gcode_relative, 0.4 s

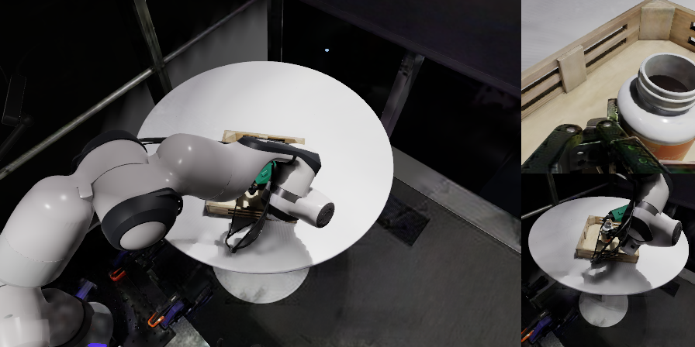R 640 0 68, 14 87 -48, 98 -18 -3, 55. Camera 198 -454 1017, 40 38 -84, 69 -72 0

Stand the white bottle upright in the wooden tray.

G91 G1 X0.0 Y0.3 Z0.5 A0.0 B0.1 C-0.1 S14.5
